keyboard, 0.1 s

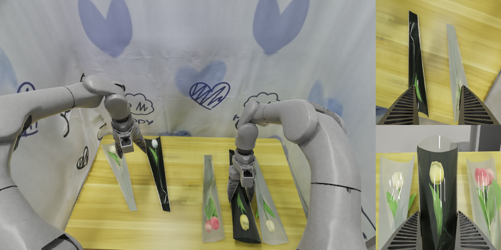R 214 879 453, 3 96 -29, -100 4 2, 76. L -242 758 603, -3 99 12, -96 0 -26, 94. Camera 937, 0 70 72, 100 1 0

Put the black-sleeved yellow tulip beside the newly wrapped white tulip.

R> x1
